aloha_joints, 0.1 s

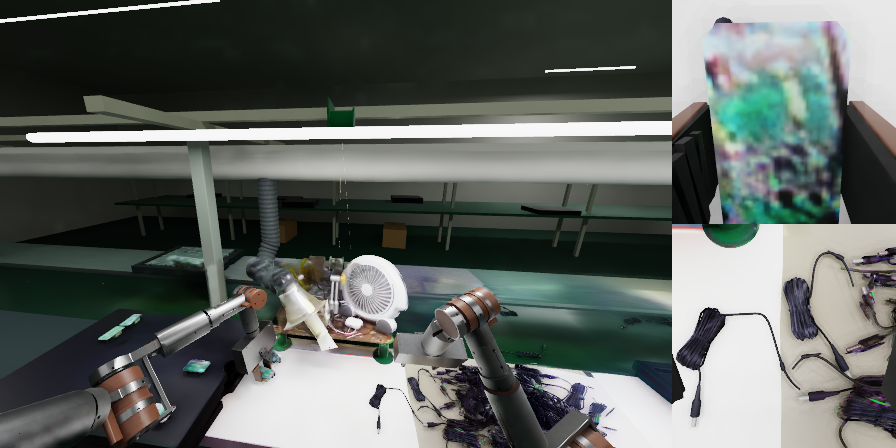R joints -49 86 74 -114 -1 125 31, 634 -214 183, 53 -6 -85, -11 -99 0, 72. L joints -145 -83 130 -47 -47 89 75, 747 251 23, -6 -17 -98, -94 35 -1, 38. Torso joints 433. Base. Camera 132 2 692, 97 1 -25, 1 -100 0
[-2.535, -1.450, 2.273, -0.829, -0.820, 1.547, 1.310, 0.53, -0.857, 1.497, 1.294, -1.995, -0.025, 2.176, 0.536, 1.00, 0.433, 0.000, 0.000, 0.000]

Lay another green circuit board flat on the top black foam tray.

[-2.529, -1.447, 2.273, -0.863, -0.818, 1.565, 1.297, 0.00, -0.857, 1.497, 1.294, -1.995, -0.025, 2.176, 0.536, 1.00, 0.433, 0.000, 0.000, 0.001]
